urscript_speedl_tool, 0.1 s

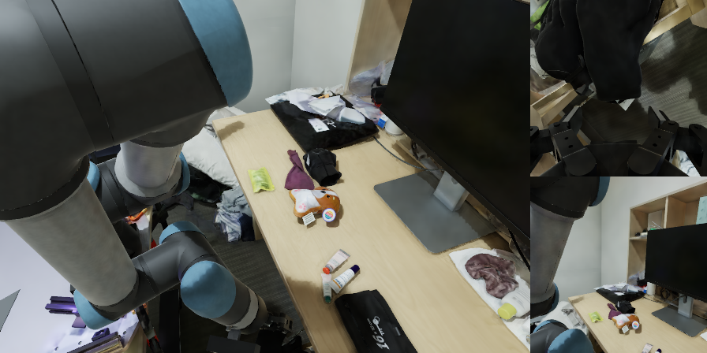R 4 712 293, 33 93 19, -92 28 27, 75. Camera 648, 0 68 74, 100 0 0

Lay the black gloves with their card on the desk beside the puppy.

speedl(in_tool([0.027, 0.023, 0.072, 0.00, 0.00, 0.00]), a=5)
rq_move(30)
